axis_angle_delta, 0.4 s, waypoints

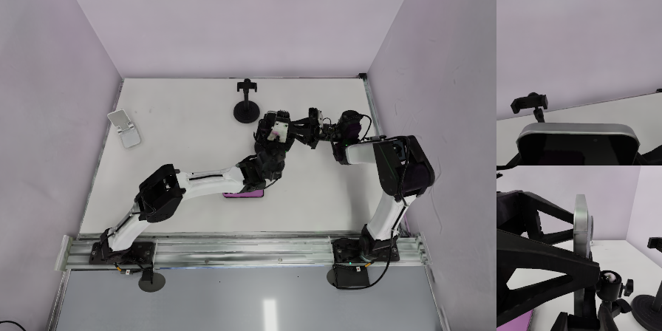R 359 -156 198, 12 99 1, 99 -12 4, 25. L 360 -109 248, 99 -13 1, -12 -98 -15, 71. Camera -150 -24 948, 45 1 -89, -1 -100 -1

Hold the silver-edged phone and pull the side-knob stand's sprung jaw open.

right position: 0.1 -1.9 -1.8; rotation: -0.04 0.82 -0.57 3.2; gripper: 0.0
left position: 1.3 2.7 0.5; rotation: 0.31 0.00 0.95 7.2; gripper: 3.0
